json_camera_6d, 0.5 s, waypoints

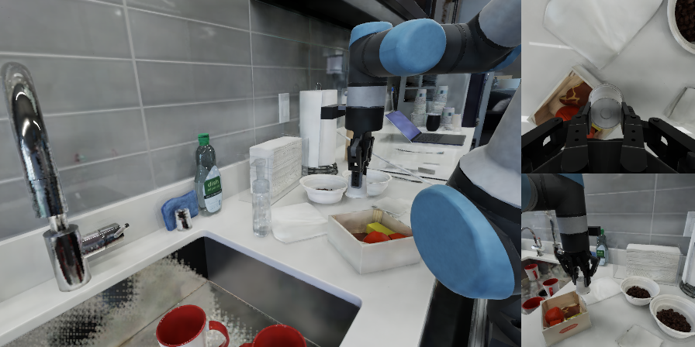R 220 8 603, 3 95 31, 55 -27 79, 31. Camera 343, -3 -95 -31
{"arm": {"position": [0.220, 0.008, 0.603], "rotation": [-0.835, -0.142, 0.531, 0.549, -0.274, 0.790], "gripper": 0.031}}

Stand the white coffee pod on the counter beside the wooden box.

{"arm": {"position": [0.251, 0.063, 0.701], "rotation": [-0.836, -0.143, 0.530, 0.548, -0.275, 0.790], "gripper": 0.000}}
